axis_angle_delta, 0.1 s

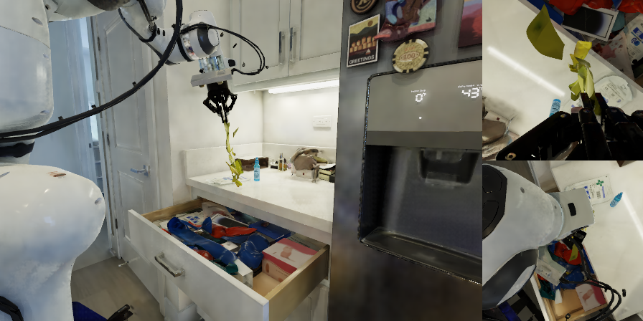R 664 72 310, 34 -4 -94, -28 95 -14, 9. Camera -112 -374 293, 89 43 -16, 44 -90 0

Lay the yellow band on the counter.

position: 4.0 -1.9 2.6; rotation: 0.24 0.01 0.97 1.2; gripper: 0.0
